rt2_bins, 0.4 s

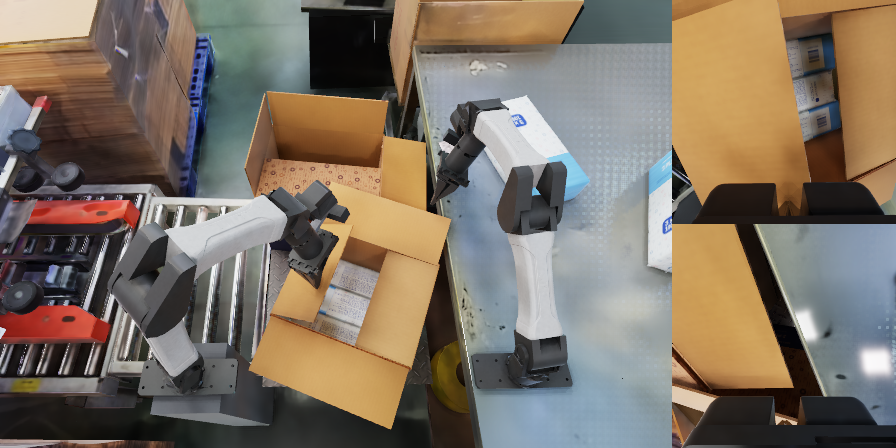R 403 -213 365, -21 37 -91, -37 -89 -27, 0. L 178 83 388, -11 -34 -93, -51 -79 35, 0. Camera -122 46 1212, 48 -1 -88, -2 -100 0

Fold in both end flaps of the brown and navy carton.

0 128 128 128 128 128 128 255 128 127 125 129 128 128 255
